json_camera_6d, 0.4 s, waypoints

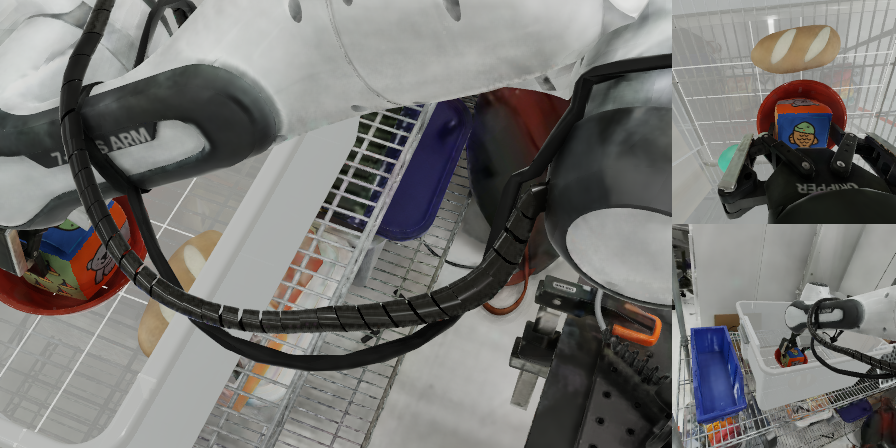R -246 9 903, -1 56 83, -44 74 -51, 88. Camera 813, 0 -57 -82
{"arm": {"position": [-0.246, 0.009, 0.903], "rotation": [0.900, 0.367, -0.237, -0.436, 0.742, -0.509], "gripper": 0.088}}

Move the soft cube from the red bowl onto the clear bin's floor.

{"arm": {"position": [-0.251, 0.011, 0.911], "rotation": [0.903, 0.372, -0.214, -0.428, 0.743, -0.514], "gripper": 0.048}}
